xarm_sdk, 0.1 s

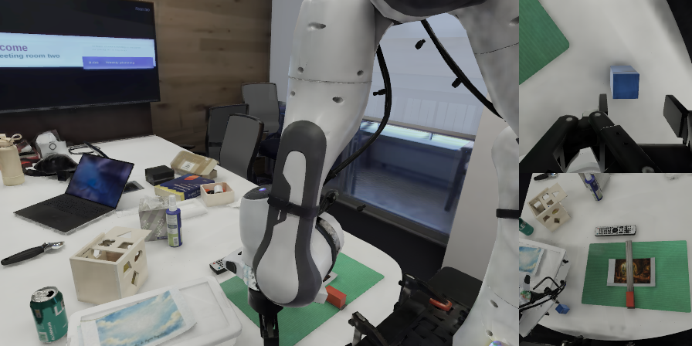R 330 212 102, -5 -6 -100, -81 59 0, 56. Camera -35 570 662, 71 -62 -34, -65 -76 2
arm.set_servo_cartesian([329.6, 212.1, 101.7, 179.8, -4.4, -126.3])
arm.set_gripper_position(544)

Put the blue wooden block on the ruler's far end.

arm.set_servo_cartesian([329.5, 205.2, 67.5, 179.9, -3.9, -126.3])
arm.set_gripper_position(545)
